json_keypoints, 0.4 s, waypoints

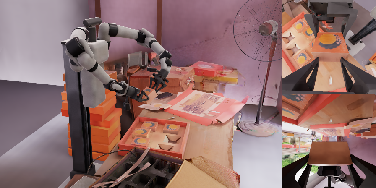R 353 -67 191, 58 66 -47, -77 63 -7, 80. L 395 -11 223, -36 -52 -77, -78 62 -6, 56. Camera 906 -1661 824, -32 88 -34, 94 34 0
{"right": {"points": [283.4, -146.6, 247.2, 391.6, -98.3, 194.0, 314.6, -35.7, 187.2]}, "left": {"points": [438.0, 51.8, 315.3, 365.6, 12.5, 220.2, 424.7, -34.6, 224.9]}}

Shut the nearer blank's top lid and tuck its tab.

{"right": {"points": [283.4, -146.7, 247.0, 390.5, -96.9, 194.5, 316.1, -36.4, 188.2]}, "left": {"points": [447.9, 66.2, 331.6, 369.9, 31.6, 236.1, 439.4, -24.8, 241.8]}}
